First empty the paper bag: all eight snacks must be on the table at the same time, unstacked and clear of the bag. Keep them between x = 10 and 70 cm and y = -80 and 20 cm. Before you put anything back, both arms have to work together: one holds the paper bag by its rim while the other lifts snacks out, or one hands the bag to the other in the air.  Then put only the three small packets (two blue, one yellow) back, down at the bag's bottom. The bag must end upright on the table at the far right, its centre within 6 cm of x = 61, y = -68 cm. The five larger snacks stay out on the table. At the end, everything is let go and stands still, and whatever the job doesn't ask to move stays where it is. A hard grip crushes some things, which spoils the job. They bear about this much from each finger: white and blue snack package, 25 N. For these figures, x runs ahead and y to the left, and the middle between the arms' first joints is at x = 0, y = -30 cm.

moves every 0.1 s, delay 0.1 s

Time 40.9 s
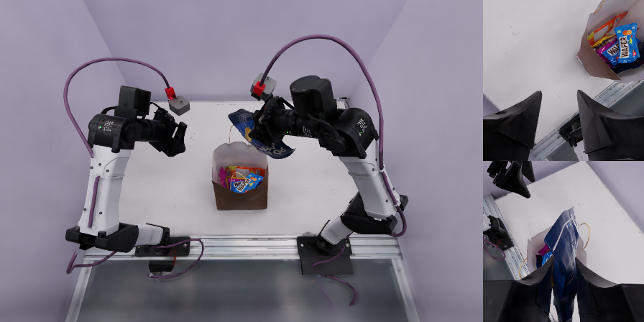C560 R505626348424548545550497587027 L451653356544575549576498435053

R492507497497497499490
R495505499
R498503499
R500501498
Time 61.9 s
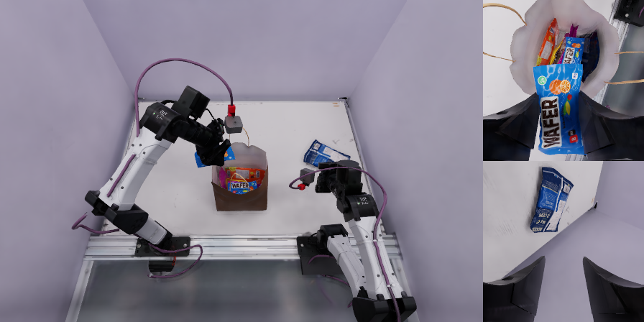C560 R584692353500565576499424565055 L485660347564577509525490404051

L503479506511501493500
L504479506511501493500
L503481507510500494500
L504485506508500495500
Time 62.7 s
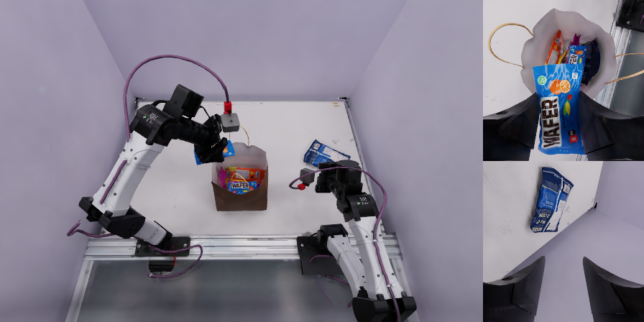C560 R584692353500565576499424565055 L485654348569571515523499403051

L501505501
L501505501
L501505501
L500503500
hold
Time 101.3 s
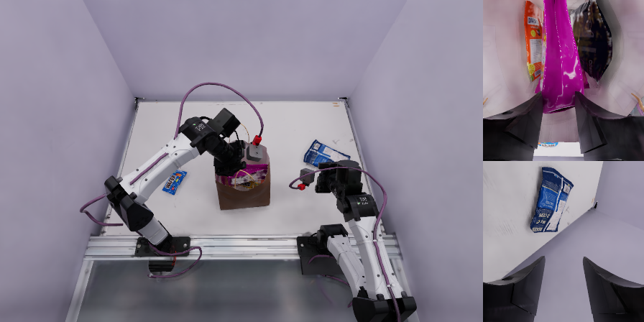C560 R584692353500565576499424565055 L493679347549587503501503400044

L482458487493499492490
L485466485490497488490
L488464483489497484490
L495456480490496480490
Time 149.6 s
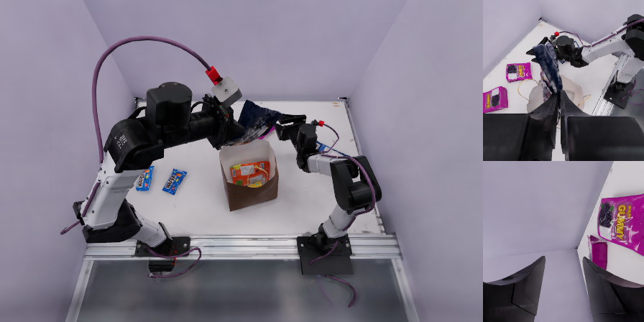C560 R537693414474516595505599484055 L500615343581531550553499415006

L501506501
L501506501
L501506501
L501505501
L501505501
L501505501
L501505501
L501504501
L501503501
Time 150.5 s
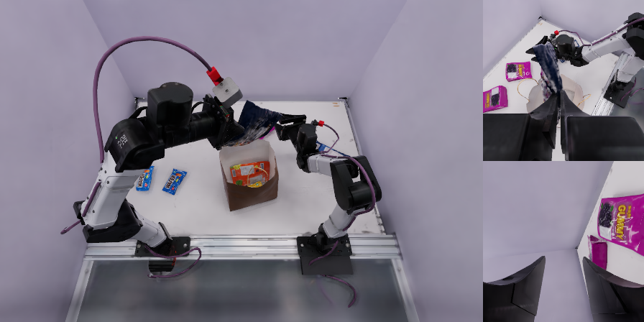C560 R537693414474516595505599484055 L500616343581532549553499415006

hold
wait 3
L485500503503500503495
L470501505505499506495
L456501507507498509495
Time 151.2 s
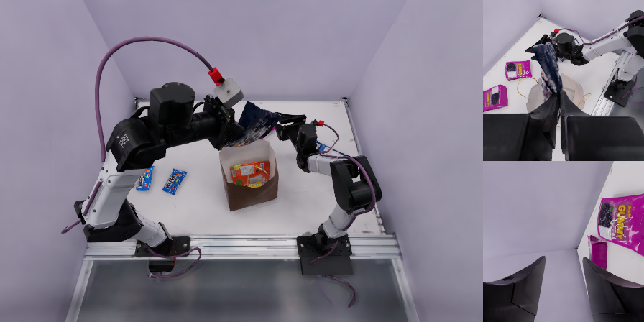C560 R537693414474516595505599484055 L500617344580534549553500415006

L460498502507499507495
L457495497508501507495
L456493494509502507495
L450493498510502508495
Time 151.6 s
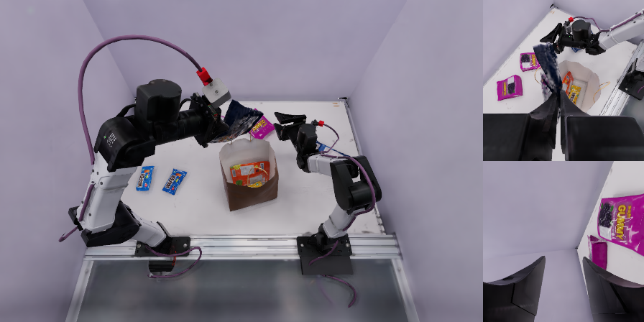C560 R537693414474516595505599484055 L489619347575539554556508417006

L460493497509502506495
L463494497509504507495
L464497499509505508496
L459500504509504509496
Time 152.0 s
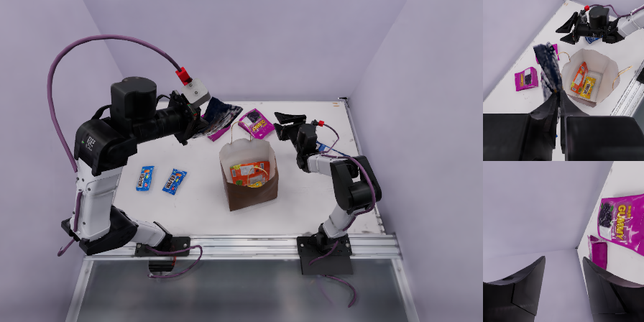C560 R537693414474516595505599484055 L476619350570541559557517420005

L467499502508503507496
L472500501508505508496
L475503504508507509496
L470507512509506510496
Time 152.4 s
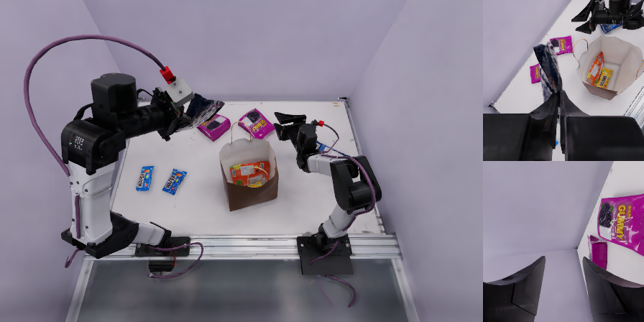C560 R537693414474516595505599484055 L465620354565543563558527423005

L476506511507504508496
L482510513506506509496
L484508517507506509496
L479512525508505510496
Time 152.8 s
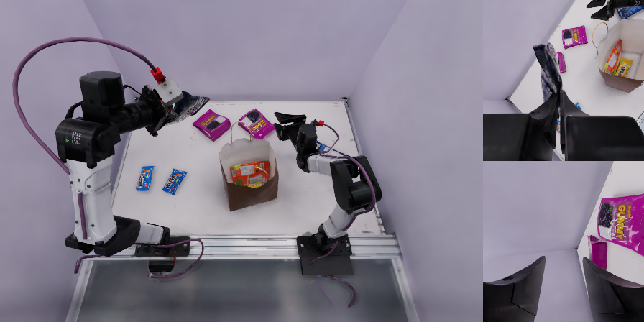C560 R537693414474516595505599484055 L455622360560545566556536425005

L483510522506504508496
L486510526507505508496
L488507529509505508496
L483510536509504508496
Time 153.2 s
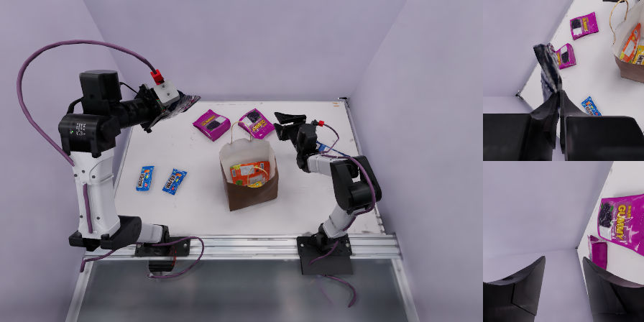C560 R537693414474516595505599484055 L448627366555549568552543427005

L487507530508503506496
L488507532508503507496
L488509534509503508496
L484512538509503509496
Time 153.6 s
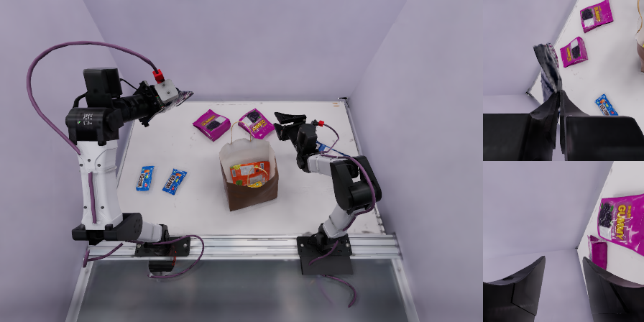C560 R537693414474516595505599484055 L443632375551550570549550429005

L486510532508502507496
R499495497502496497500 L485512533508501508496
R499490493504492494500 L485514533509501509496
R499486490506489491500 L481517536510500511496
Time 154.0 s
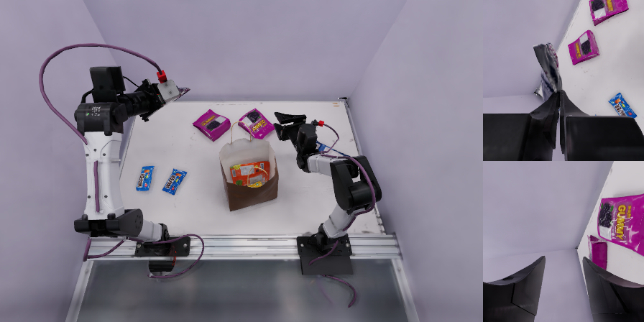C560 R537693414473516595505599485055 L439637384548551571544556430005

R499485490506490491500 L483512529509499509496
R499479488507489490500 L482515530510499509496
R497475486509487489500 L483517530511499510496
R497473484510485488500 L480524532511498512496
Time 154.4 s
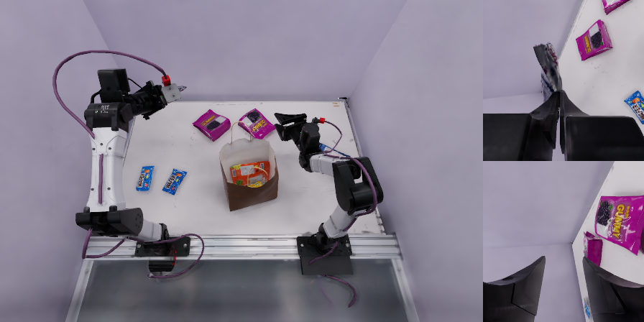C560 R537693413467516593513598487055 L436645392544552574540562433005

R498476487509488490500 L483514524510498510496
R497476487508487490500 L484511522512498510496
R495475486509486489500 L484512522514498510496
R496472485510484488500 L483524524513498512496
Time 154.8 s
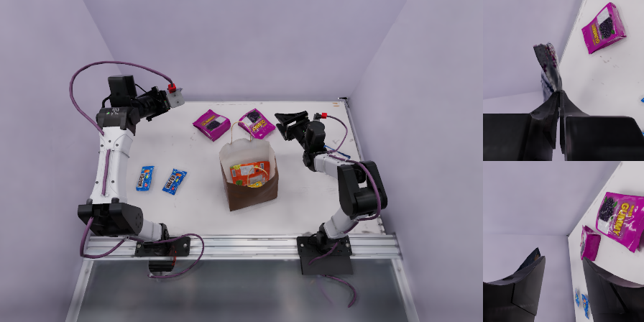C560 R537689410459515590522597494055 L432655399539553576535568435005

R497474487509487490500 L486514517512498509496
R497474485509487490500 L486508516514498510496
R496475484509486489500 L488508516516498510496
R497475482510485488500 L487518516515498512496
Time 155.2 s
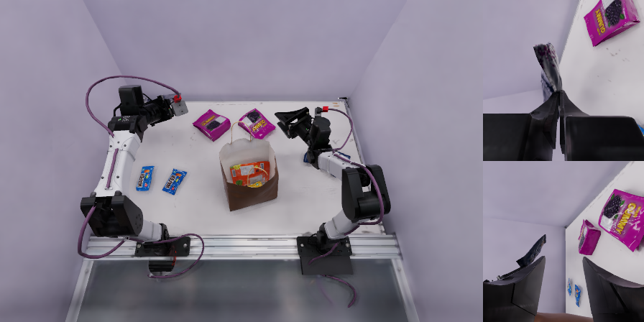C560 R537685408451514586530595502055 L429667404533553578530573438005

R498476485509488490500 L490511511513499509496
R497476484509487490500 L491508512514499509496
R497477482509486489500 L492508513516499510496
R497475481510485488500 L492520513515499511496
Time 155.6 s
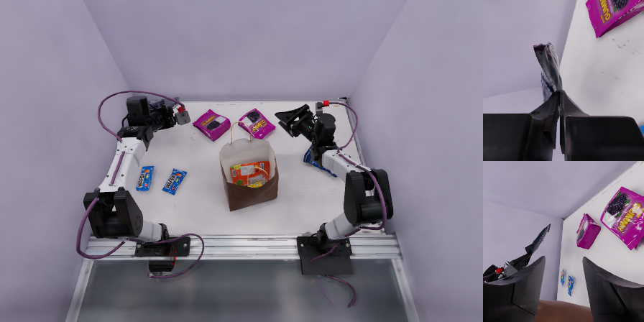C560 R536681406444514581537592510055 L426678406528551581524578442005

R499477483509487490500 L493513509512499509496
R498477481509487490500 L495511512513499509496
R498478480509486489500 L496513515514499510496
R498478478509485488500 L496527516514499511496
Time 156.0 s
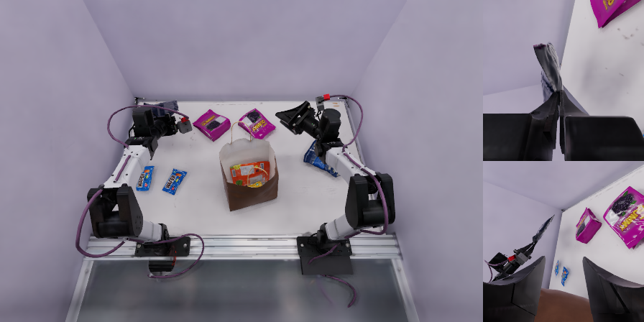C560 R536676403437514576543588519055 L424687408522548585519583448005

R498479481508487490500 L497525512510500509496
R498479479509487490500 L496523512510499509496
R498480477508486489500 L496516514513499509496
R499479476509485488500 L496520515515499511496
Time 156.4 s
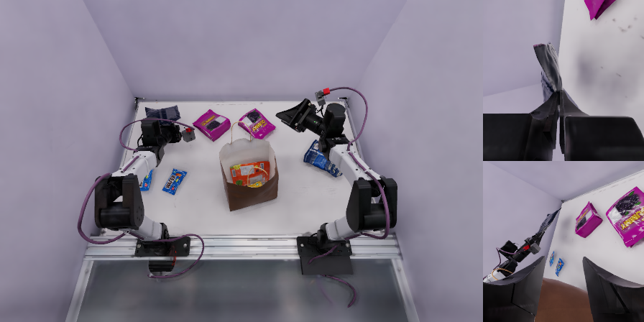C560 R536672400430516570548583529055 L423700410518547587512586451005

R500480479508487490500 L497517512512500509496
R500480477508486490500 L496519511511499509496
R499481474508485489500 L496515513513499509496
R499480472508484488500 L496517514515499510496
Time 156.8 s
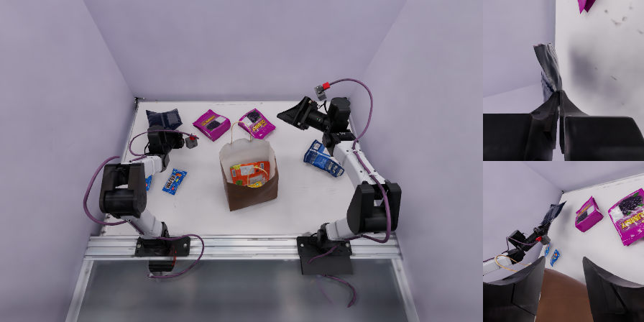C560 R536668396425519563552576539055 L422711412513544589506589455004

R499475467510482486500 L497527510512500509496
R500473462511479484500 L498528507511500507496
R500473458511477483500 L499523507511500505496
R500475455511476482500 L500520507511500503496
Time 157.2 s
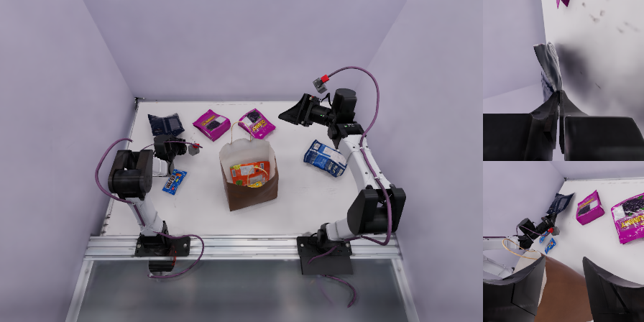C560 R536660391419523554555565553055 L421726413510542590500591458004

R498482454509476482500 L501508506510500502540
R496489454508475482500 L501503502506500501540
R493497455506475482500 L501497499504501501540
R491504457504475482500 L501492500504501501515
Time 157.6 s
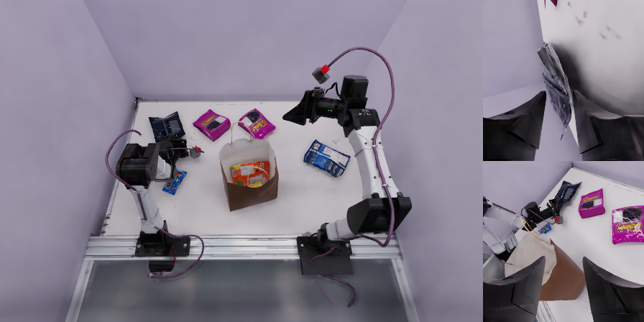C560 R537649383416531544554545571055 L420731415509537593499593463042

R486508455503474482500 L502494499503501501511
R483507455504474482500 L502496498502501501505
R483509457504476482500 L500495483
R483512461504478482500 L498493470
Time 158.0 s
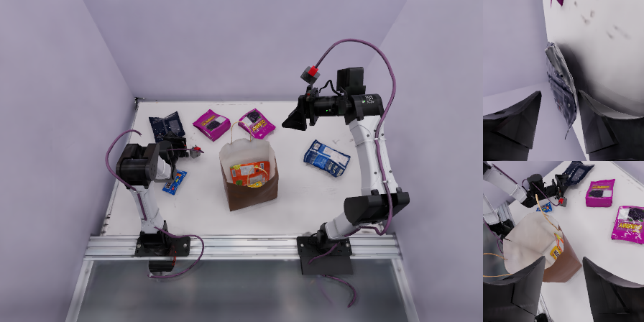C560 R533647374414543529544530585055 L420730415509535593498594465055

R488513468502483485500 L498492468
R487516471502484486500 L497470475504500500500
R486517474503484486500 L497455483505500499500
R485515476503485487500 L497457485504500499500
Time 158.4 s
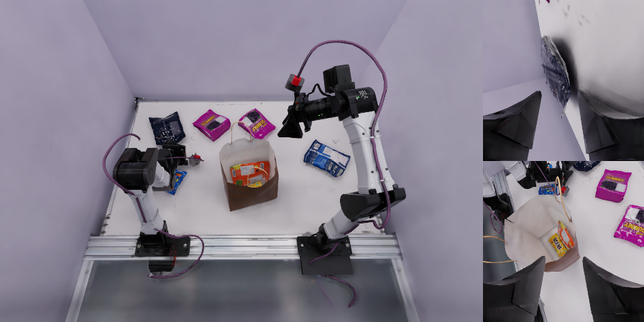C560 R528649367418554518532519593055 L420729405509536593497593464055

R484513478504486488500 L497457488
R486513480504487488500 L498466489497501499500
R487513480504487488500 L498473489493501499500
R489511483503489491500 L498481491492501499500
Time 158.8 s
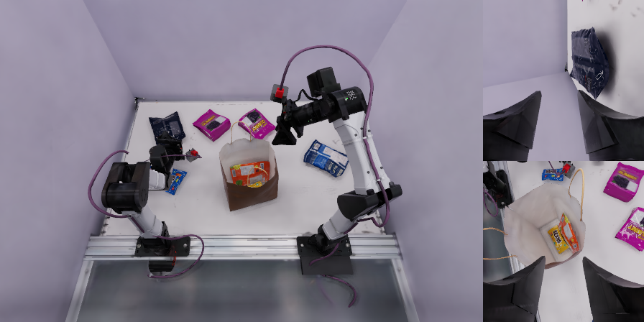C560 R523652362422562511521510597055 L420712402509528596497596472055

R491510485502490492500 L497484493492501499500
R493510487501492492500 L497487496493501499500
R493509487501492493500 L497486498494500499500
R493508487500492494500 L497483499496500499500
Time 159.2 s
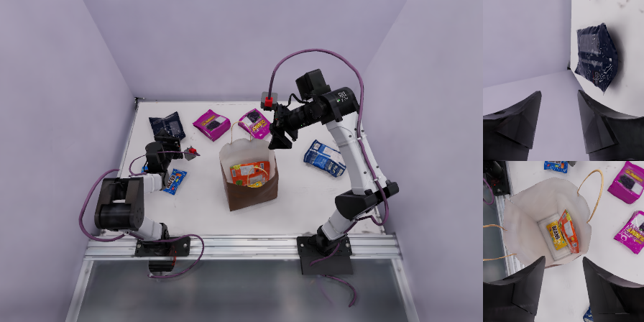C560 R520654359427568508514504599055 L421705400509531595496595469055

R495507487500493495500 L497483500497500499500
R496505488499494496500 L497485500497500499500
R495505488499495496500 L497487500497500499500
R495505489499495496500 L497486500
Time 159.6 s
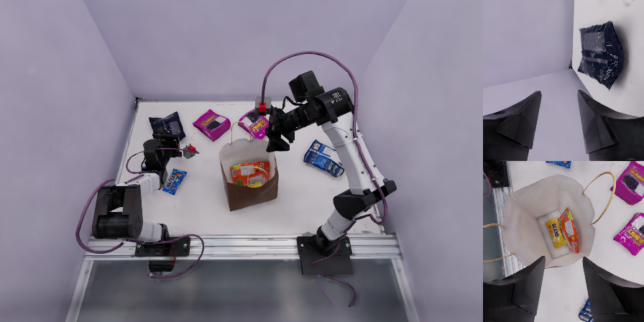C560 R518655358429570506510501600055 L421702399509532594496595468055

R496505489499495496500 L497485500
R496505489499495497500 L497484500
R497504490498495498500 L497486501
R498503490498496498500 L497489502
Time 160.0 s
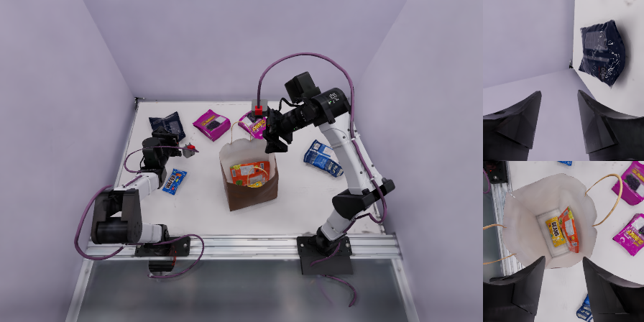C560 R517656357431572506508499600055 L421699399510533594496594467055

R499503491498496499500 L497491502
R498503491498497499500 L497492502
R498502491497497499500 L497492502
R498503491497497499500 L497491502
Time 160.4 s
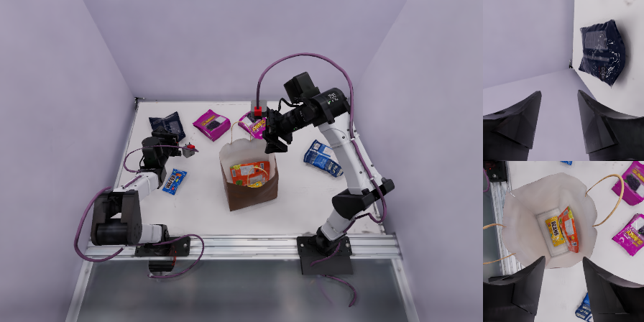C560 R517656357432573506507499600055 L420699399509534593496594466055

R499502492497497499500 L497491502
R499502494 L498494501
R500501496 L500498500
R499500498
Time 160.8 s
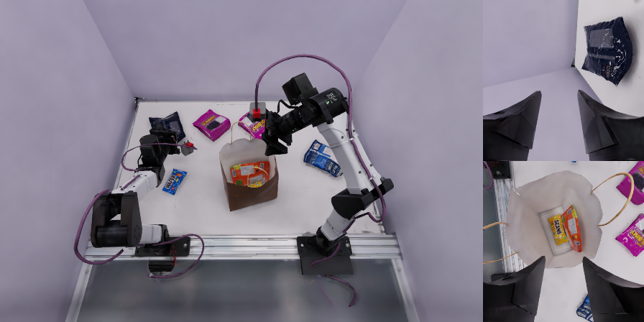C560 R517657355433574503505501600055 L420696399509533594497594467055

R499499498 L501502500
R498499499
R498498499
R498498499
R498499500
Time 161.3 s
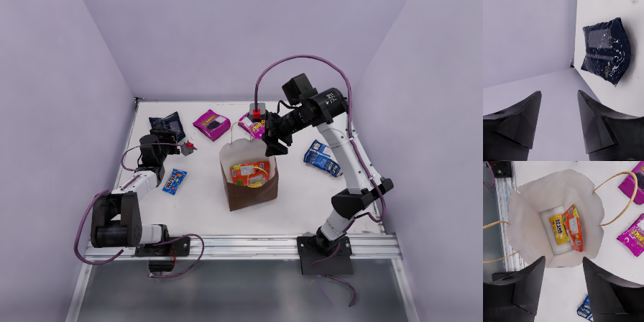C560 R517657355433574502504501600055 L420697399510534593497594466055

R499499500
hold
hold
hold
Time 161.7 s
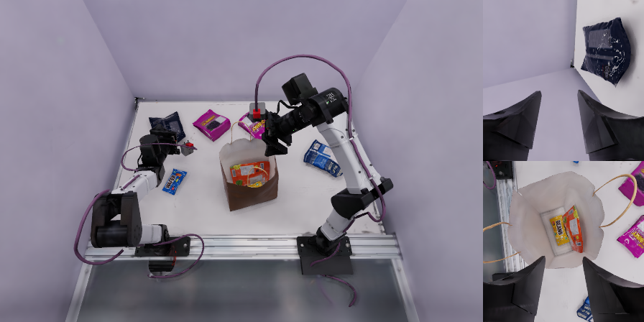C560 R517657355432574502504501600055 L420697399510534593497594466055

hold
R498512500502495495500
R495524500504490489500
R492536500506485484500
R494545502506484479500
R499552506509488476500
